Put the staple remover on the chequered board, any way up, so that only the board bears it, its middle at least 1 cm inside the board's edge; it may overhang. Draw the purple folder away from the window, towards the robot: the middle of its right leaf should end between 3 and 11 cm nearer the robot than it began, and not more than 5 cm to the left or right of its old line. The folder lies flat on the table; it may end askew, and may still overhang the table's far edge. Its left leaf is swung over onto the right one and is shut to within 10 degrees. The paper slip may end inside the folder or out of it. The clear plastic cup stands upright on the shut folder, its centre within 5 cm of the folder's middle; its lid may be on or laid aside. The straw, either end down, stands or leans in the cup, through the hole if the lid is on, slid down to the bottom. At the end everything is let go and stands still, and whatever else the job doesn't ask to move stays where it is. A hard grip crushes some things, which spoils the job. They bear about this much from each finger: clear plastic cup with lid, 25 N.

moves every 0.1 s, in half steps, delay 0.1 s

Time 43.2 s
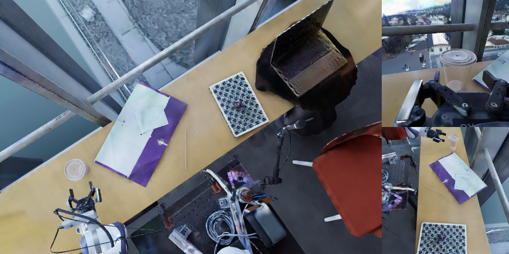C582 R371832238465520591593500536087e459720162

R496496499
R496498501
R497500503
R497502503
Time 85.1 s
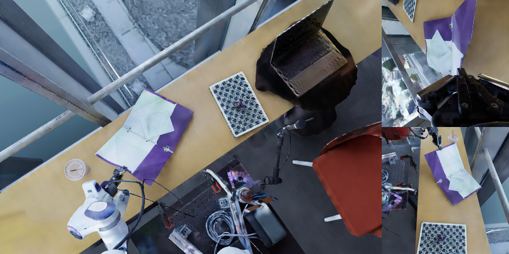C582 R428816256530575559468567432002e474686164

R560440549457504527497
R553444562454504528497
R542450569453502530497
R533458570454502528497
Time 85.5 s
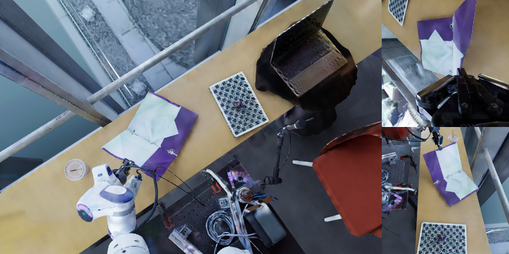C582 R436808263523588542462548421002e485675174

R531468576456500529497
R528476579457502527497
R529486586459502525497
R527492590458502523497
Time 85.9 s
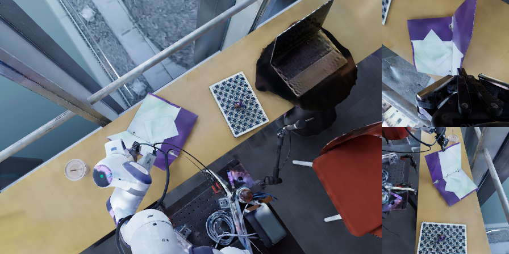C582 R443801275508598518457520412002e498670187

R515502567471502514497
R510510564471502514498
R506520558471504512498
R503528559471504512498
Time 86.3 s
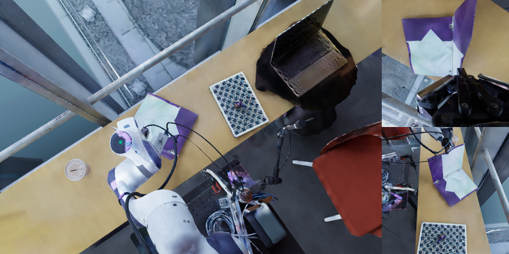C582 R448798282501600503457503410002e504671195

R500530554479504508498
R501534552481504507498
R497536545481504507498
R496536543483504507498
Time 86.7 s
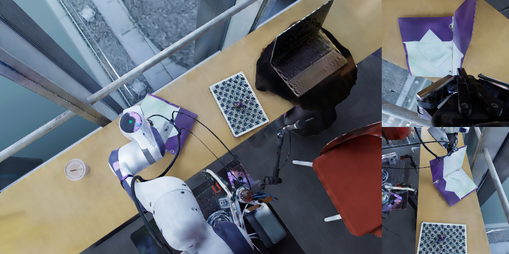C582 R450798287497600495457494410002e505674200

R498534543484506506498
R498534541486506506498
R499532539486506504498
R499532537486506504498
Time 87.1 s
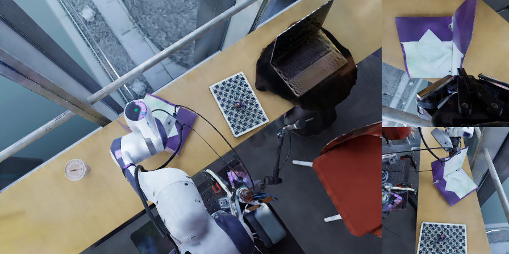C582 R451799290495599489457488410002e506677204

R499532537486506504498
R497534532488504505498
R494534525493504504498
R492534520495506503498
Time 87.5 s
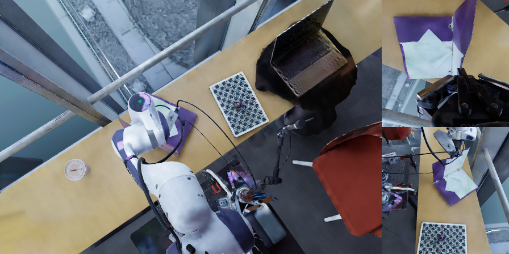C582 R452799293493599486458485411002e506678206

R491532516496506501498
R491530516496506501498
R493530517496506501498
R495528517496506501498
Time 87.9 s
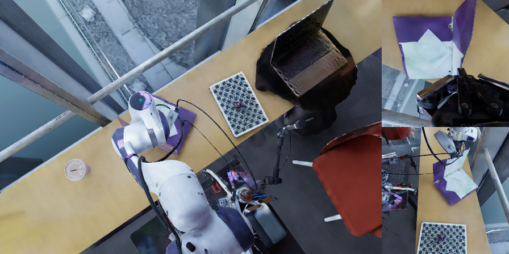C582 R451800293492599485457483411002e506680208

R500522515
R501512511
R503504505
R502496501
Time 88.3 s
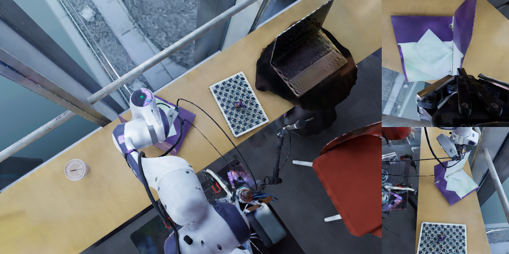C582 R450803295492598484456482412002e505683210

R501496496
R501496496
R501496496
R501496496
R501496496
R501496496
R501496496
R501496496
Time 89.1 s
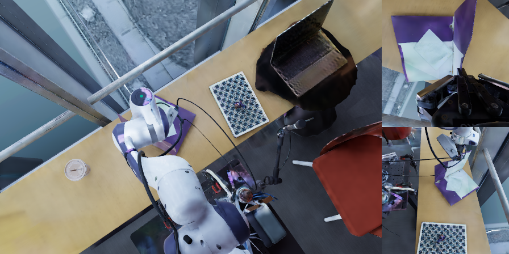C582 R450803295492598484456482412002e504683210

R501498496
R503498497
R503498497
R503498497
R501500496
R502500494
R501502496
R501500496
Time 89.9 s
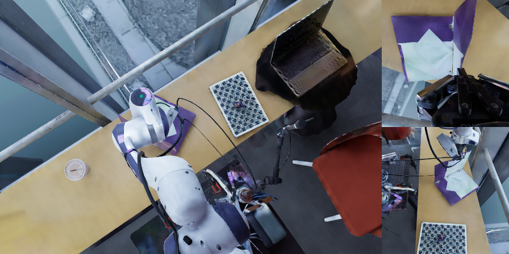C582 R450803295492598484456482412002e504683210

hold
hold
hold
hold
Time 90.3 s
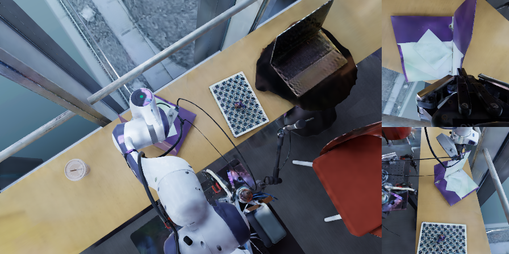C582 R451803294492598484456482412002e505683210

hold
R506506516495500503527
R512508529488500507527
R538512520487502521540
R559514513493504538536
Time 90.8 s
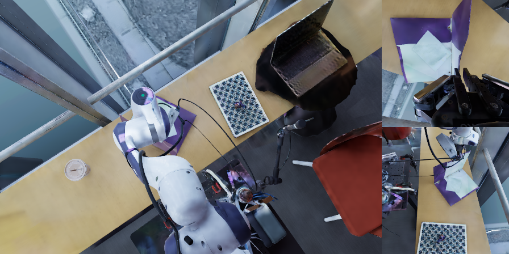C582 R452802295490598481454478414023e507682210

R574520497498506548526
R584516484503508551517
R588510472507508552508
R584504469509508553500
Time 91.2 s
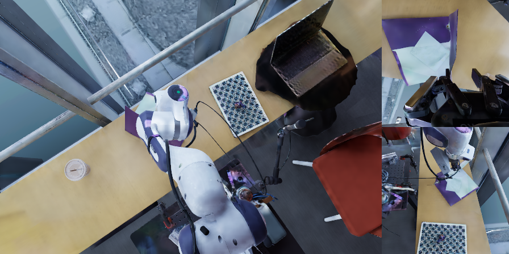C582 R464806294465591479455464418049e517680213

R584506479510510551514
R584512490508512550514
R580522511507514548511
R575532527503514545500
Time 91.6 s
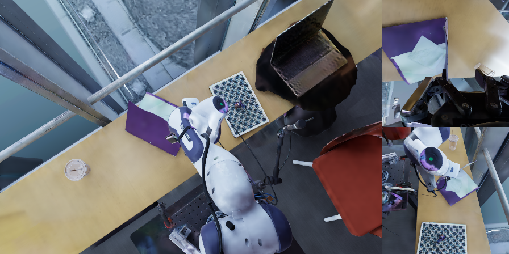C582 R479808292439578485458453423064e530677214

R550526528502508534500
R535540542499506531506
R523550557500504529506
R511546560501502525500
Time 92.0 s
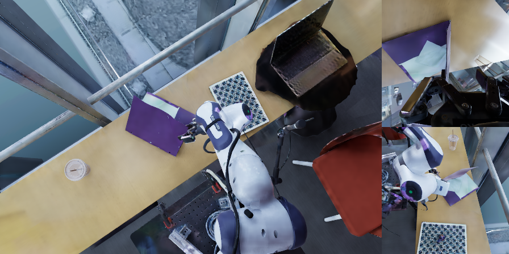C582 R487812293430570487459446426070e537681218

R512558570499500523500
R512568577498500520500
R508558571499500518500
R510570570499498516500
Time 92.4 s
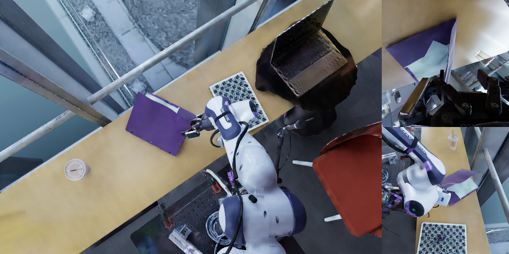C582 R490821300424564487462440429070e540691225

R511580568500498515500
R509570559500498513500
R511580555502498509500
R514588552502496507500
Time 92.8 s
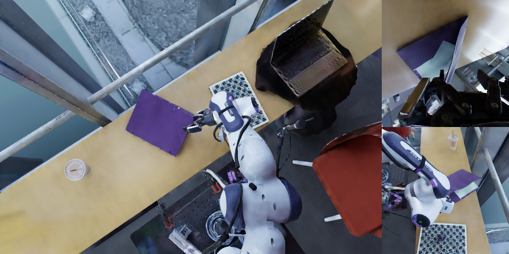C582 R491830306422561487463438431070e542703231

R512576545503496505500
R514584544503496505500
R518592543503494505500
R518578537503494505500
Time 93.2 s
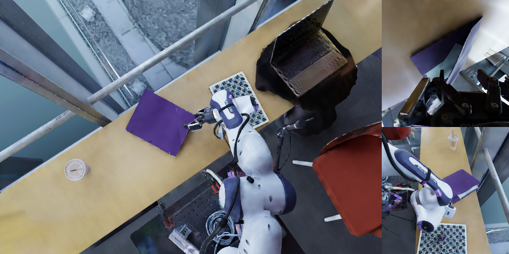C582 R492840310422561487463438431070e543713234

R536558534503494505500
R555534531503496503500
R571512529503496503517
R579500528503496503517
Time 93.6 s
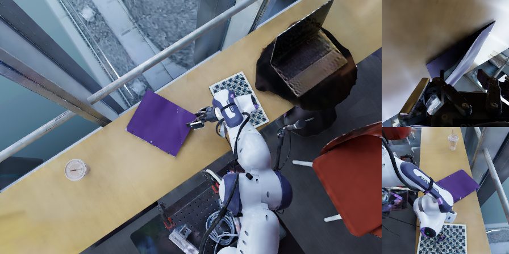C582 R498844313421561487464438430077e545719235

R563478521503496503514
R546464514
R529450509
R520438504502494501500
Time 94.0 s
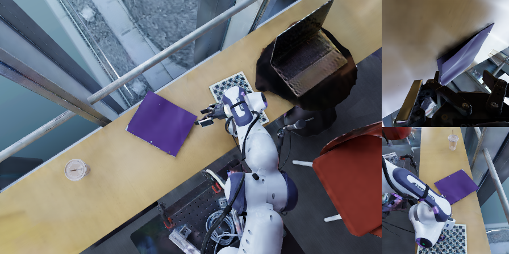C582 R504840316421560488464438430087e548718235

R517430499
R519428491
R519448487
R518470482
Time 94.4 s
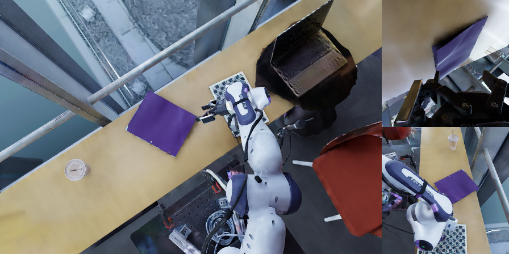C582 R505830318421560488465439429087e548713234

R516490482
R516502482
R515506486
R514504488
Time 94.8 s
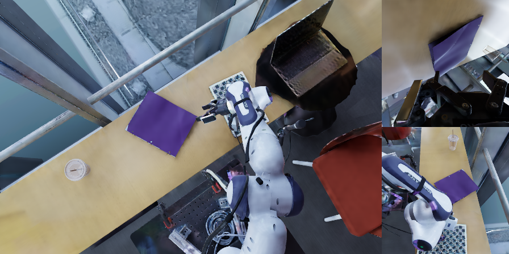C582 R505829316421560487465439429087e549710233

R512502493
R507498496
hold
hold
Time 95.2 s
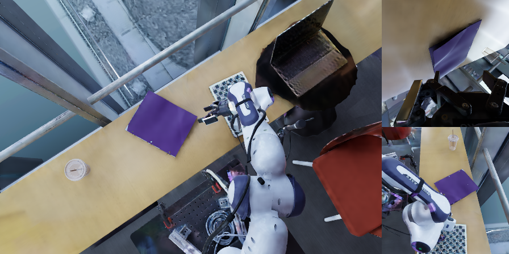C582 R507829315421560486465438429087e549710233

R495498503
R495498503
R497500503
hold
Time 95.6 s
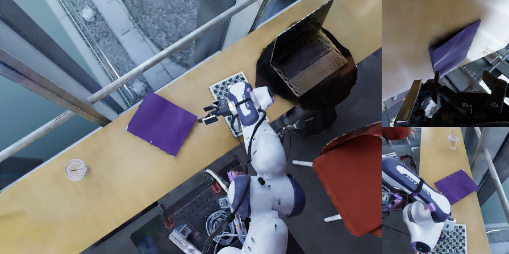C582 R507829315421560486466438429087e549710233

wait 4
R497502503500500500500e499504502
R485502502496504501500e495506503
R466504502489508501500e491508503
R446508500482512503500e482512505
R423512500474518503500e473514507
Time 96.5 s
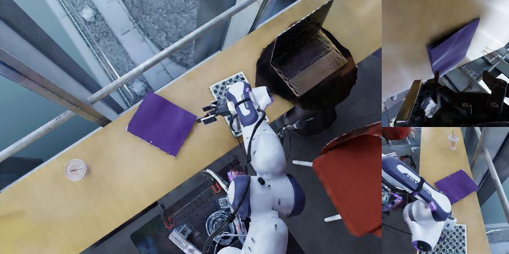C582 R504828315420558486466436431087e548710233

R401520497466524502500e462520509
R382524496460530502500e453522509
R366530493454534501500e447526509
R357532489450536500500e441528509
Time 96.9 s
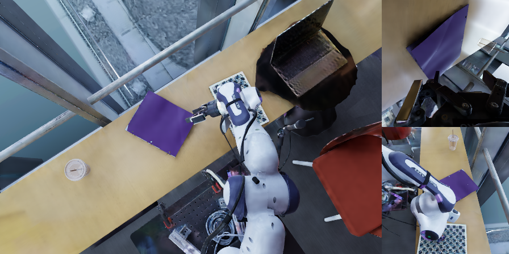C582 R488828313417553483462424448087e544712234

R349534482444538500500e437528508
R342534476438540498500e436530506
R338536468432542498500e432530505
R337536459428542497500e430532502
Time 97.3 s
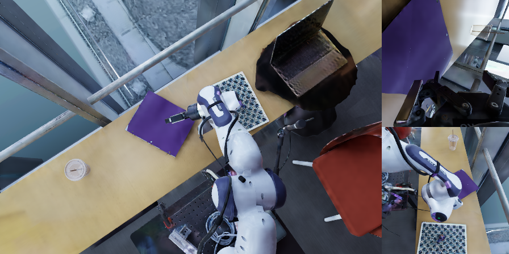C582 R460830307413546481457411483087e534716235

R335538451422542495500e429532500
R336538442419542492500e428532497
R340538435417542492500e427532493
R343538430415540491500e428530491
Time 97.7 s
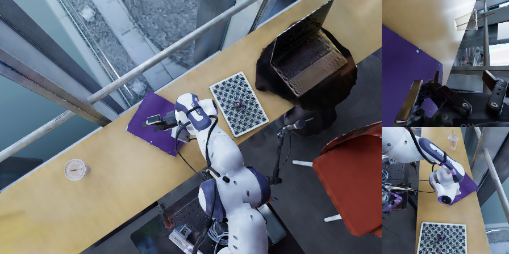C582 R434833297410539479457414526087e524719234

R350538422414538489500e428532489
R358540418414538487500e431532486
R366540416414536487500e432530484
R376540413415534485500e434530482
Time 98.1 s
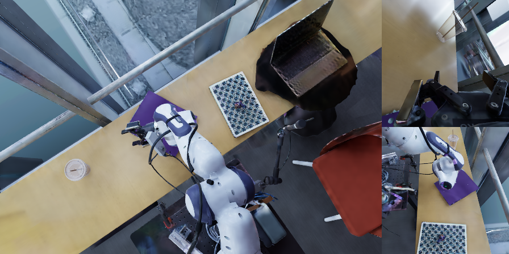C582 R414835284409534478460431560087e515722232

R388540412417532484500e439528482
R398540415422530483500e443528481
R410538419425528484500e448526480
R420538424432526484500e451524481
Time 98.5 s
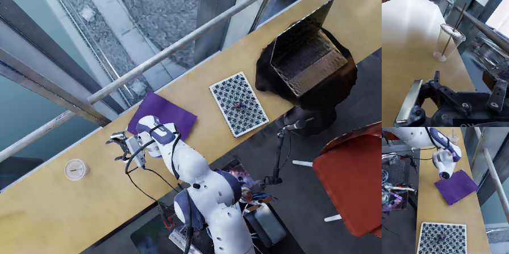C582 R396837270408530476465462586087e507725230

R433538430438524484500e458522481
R445536440444520483500e463520483
R457532449453518484500e469516484
R469530464462516487500e474514488
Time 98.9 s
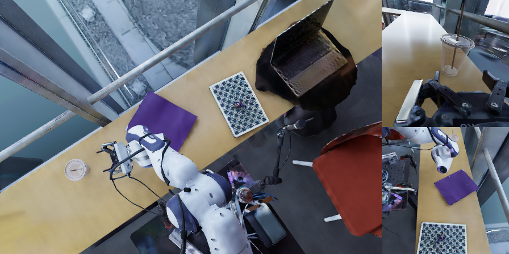C582 R386839259407528474470488595087e502727227

R482528478472514489500e482512490
R493526489482512490500e487510494
R501526498488510492500
R503524503490508491500
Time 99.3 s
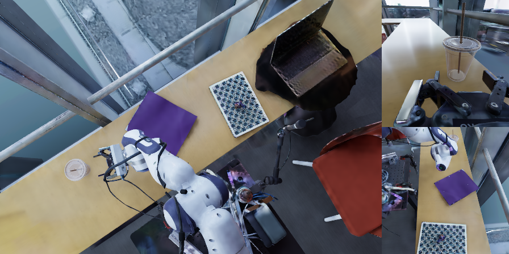C582 R384839256407527474472496596087e500728227

R503524503492508493500
R503524503492508493500
R503524503492508493500
R502520501493506494500
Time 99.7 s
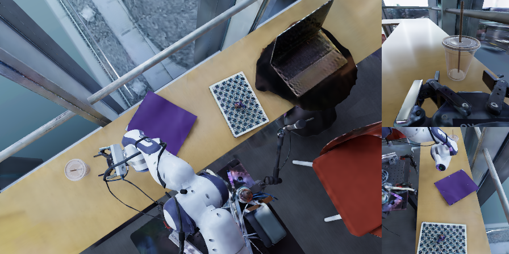C582 R384841256407528476474499597087e500729227

R500516500495504494500
R498508499
hold
hold
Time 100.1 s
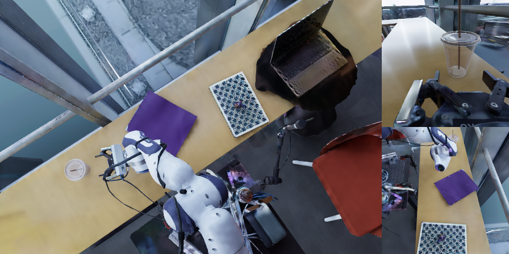C582 R384842255407529477476501597087e499729226

hold
R501498504
R501498504
hold
hold
